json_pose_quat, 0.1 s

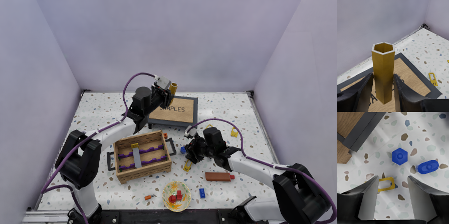R 279 -101 73, 47 60 -65, 79 -62 -1, 48. L 485 -7 264, 77 -63 -6, -63 -77 -7, 30. Camera -110 21 871, 62 -2 -78, -2 -100 2
{"right": {"position": [0.279, -0.101, 0.073], "rotation": [0.186, -0.816, -0.395, -0.378], "gripper": 0.048}, "left": {"position": [0.485, -0.007, 0.264], "rotation": [0.209, 0.676, -0.267, 0.654], "gripper": 0.030}}

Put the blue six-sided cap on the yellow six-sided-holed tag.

{"right": {"position": [0.290, -0.106, 0.073], "rotation": [0.169, -0.822, -0.369, -0.401]}, "left": {"gripper": 0.000}}
